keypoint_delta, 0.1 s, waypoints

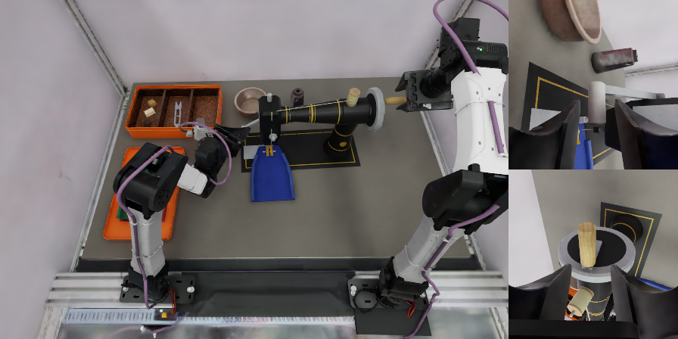R 361 587 532, 12 88 45, 3 45 -89, 44. L -64 775 571, 35 16 92, 36 -93 2, 38. Camera 858, -3 87 49, 100 4 0

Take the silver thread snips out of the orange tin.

R497490493499503494500498501 L499501501503495499499504499
